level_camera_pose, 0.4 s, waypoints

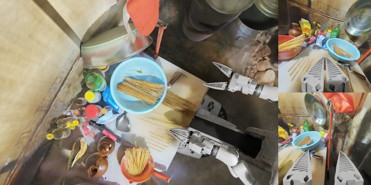R 396 1158 184, -84 39 38, 40 -2 92, 119. L 196 1233 -138, -84 40 37, 26 -29 92, 2. Camera 1379, 0 100 7, 100 0 0
R599790296416539538540498592119 L549808216416540537526471592002

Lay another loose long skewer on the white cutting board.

L551823213416541536526471592000
